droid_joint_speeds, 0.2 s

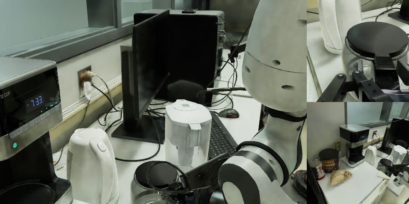R joints 35 37 -26 -146 -129 122 12, 478 -123 9, 70 -63 -34, -67 -74 0, 57. Camera 427 524 522, 15 -92 -38, -99 -16 0

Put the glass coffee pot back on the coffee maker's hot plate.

[0.00, 0.00, 0.00, 0.00, 0.00, 0.00, 0.00, 0.40]
